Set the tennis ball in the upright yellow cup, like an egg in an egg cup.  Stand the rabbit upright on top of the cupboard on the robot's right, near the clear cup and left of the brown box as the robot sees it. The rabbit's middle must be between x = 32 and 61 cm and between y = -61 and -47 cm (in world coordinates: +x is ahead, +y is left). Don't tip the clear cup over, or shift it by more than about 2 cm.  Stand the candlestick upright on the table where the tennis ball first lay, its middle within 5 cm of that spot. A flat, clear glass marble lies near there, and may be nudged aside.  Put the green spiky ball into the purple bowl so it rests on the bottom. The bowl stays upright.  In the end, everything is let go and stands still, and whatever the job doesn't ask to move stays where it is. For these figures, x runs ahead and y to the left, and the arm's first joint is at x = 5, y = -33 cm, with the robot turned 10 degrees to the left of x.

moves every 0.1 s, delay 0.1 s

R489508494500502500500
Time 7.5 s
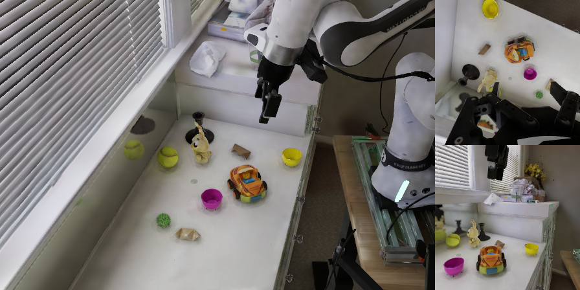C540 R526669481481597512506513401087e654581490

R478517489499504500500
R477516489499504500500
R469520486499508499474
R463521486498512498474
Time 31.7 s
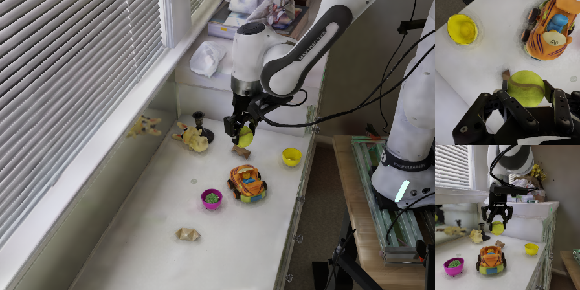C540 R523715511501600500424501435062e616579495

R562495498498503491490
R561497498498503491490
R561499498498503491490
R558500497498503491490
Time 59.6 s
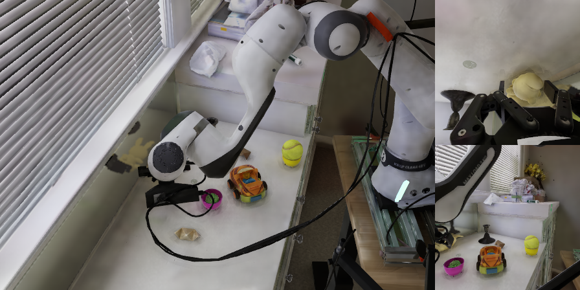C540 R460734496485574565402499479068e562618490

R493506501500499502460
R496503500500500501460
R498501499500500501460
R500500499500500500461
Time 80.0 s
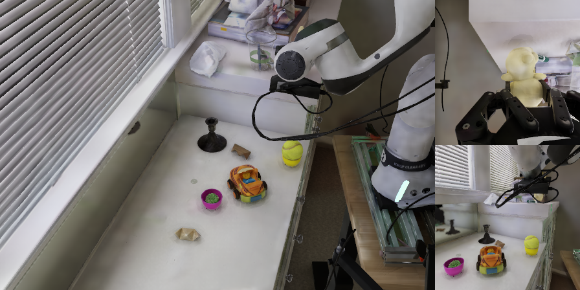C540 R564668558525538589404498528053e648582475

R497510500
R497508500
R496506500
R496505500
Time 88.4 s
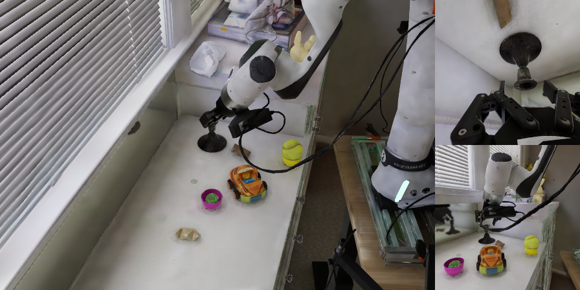C540 R496718536465581547421501439069e599586506

R495507502
R496506502
R497505501
R497504501
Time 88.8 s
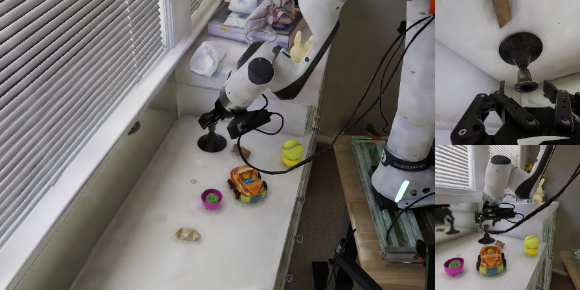C540 R495720537465581547421501439069e598586507

R498503501
R498502501
R498502500
R498502500499502501460
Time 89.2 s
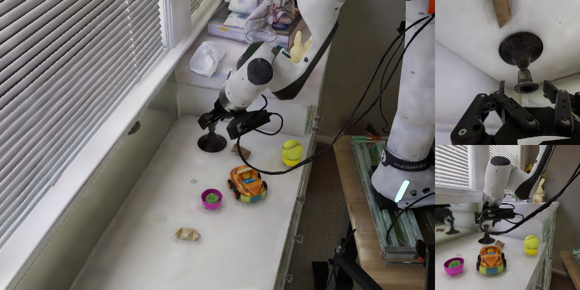C540 R495720537465581547421501439069e597587507

R499502500500501500460
R499502500500501500460
R499501500500501500460
R500500500500500500460
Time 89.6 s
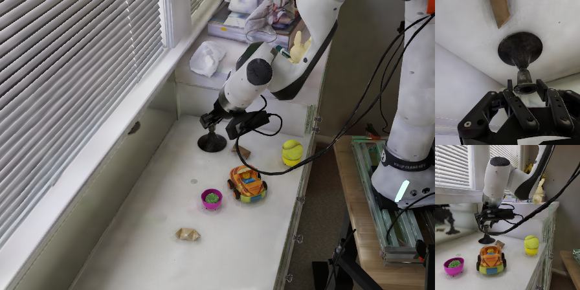C540 R495721537465581547420500440041e597587507

R500500500500500500460
R500500500500500500460
R497489497500500500460
R494478495
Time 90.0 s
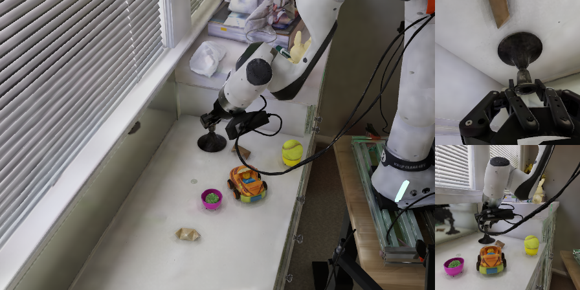C540 R495721537465581547420500440041e597587507

R487469484500498500490
R481462474501496500490
R478466465502494499490
R478473461502494499490
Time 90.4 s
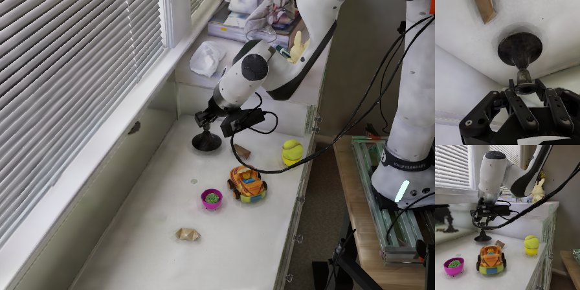C540 R488714531462581545422498438041e598586505

R479480462502494499490
R477487465502494498490
R473491468502494498490
R471495471501494498490
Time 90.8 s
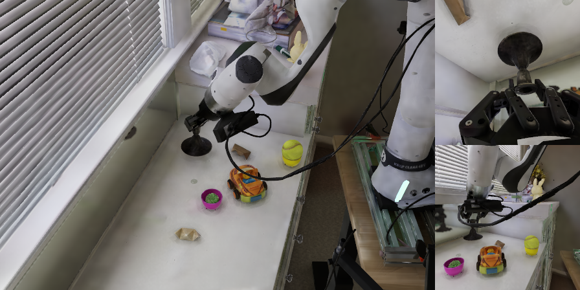C540 R482710520459580543425498433041e597586502

R465501475500494498490
R464505480500494497490
R469506487501496497490
R475512492501497497490
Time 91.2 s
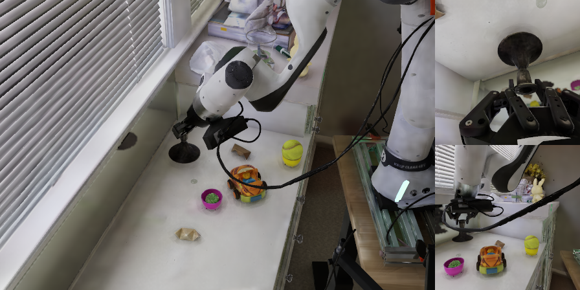C540 R472711511457580541430498429041e591589502

R481514495501497498490
R486515496501497498490
R489509499501497498490
R492507501
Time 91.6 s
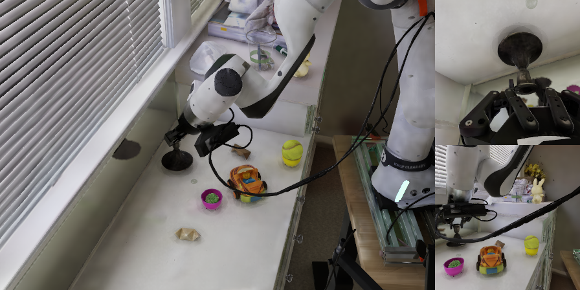C540 R468716509457582539431499428041e586593504

R494505502
R495504502
R496504502
R496504502
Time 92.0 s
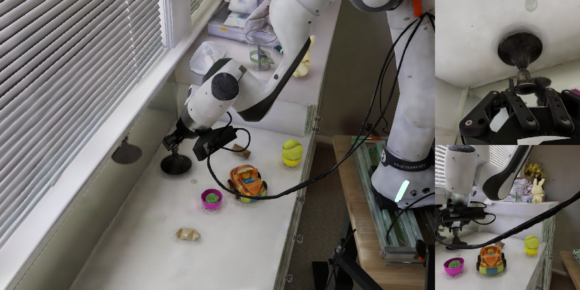C540 R467719509458582539432500427041e583595505

R496504502
R497503502
R497500502
R498499502
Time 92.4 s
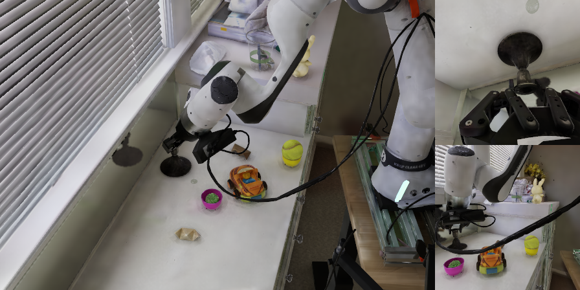C540 R467721509458582539432500427041e582596505

R499499502
R499499502
R499499502
R499499502
R499499502
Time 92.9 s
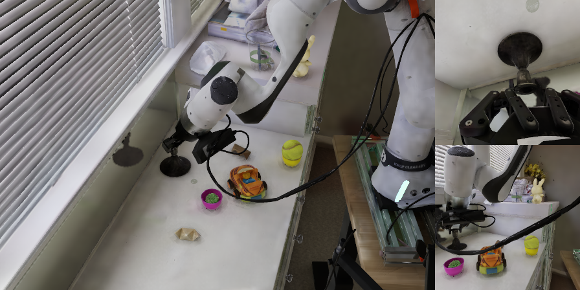C540 R467721509457581539432500427041e582596505

hold
hold
hold
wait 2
R500499500500500500524
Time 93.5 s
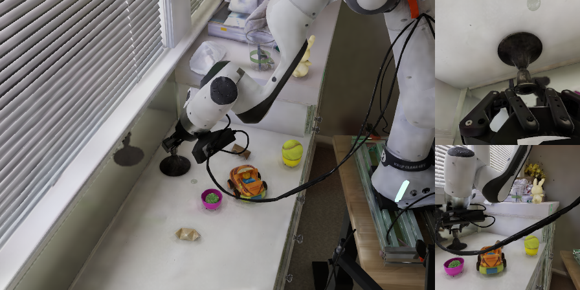C540 R466721509457581540432500427041e582596505

R500499500500500500524
R500499499500500500524
R501499499500500500517
R509491492500500500508
